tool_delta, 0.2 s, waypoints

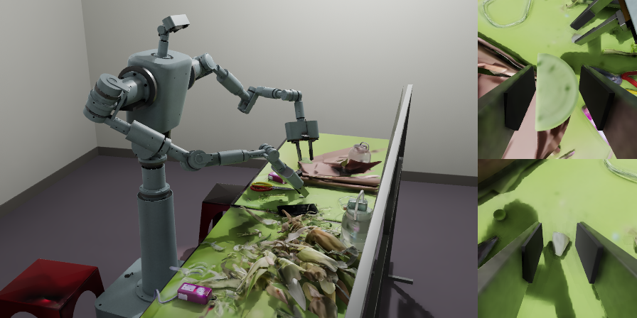R 289 860 1917, 59 76 28, 42 0 -91, 37. L 316 747 2060, 11 87 -49, -98 0 -21, 49. Camera 887, 0 34 94, 100 0 0

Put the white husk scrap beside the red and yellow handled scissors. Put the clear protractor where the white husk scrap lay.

R505501492500500500499 L498498500500500500495
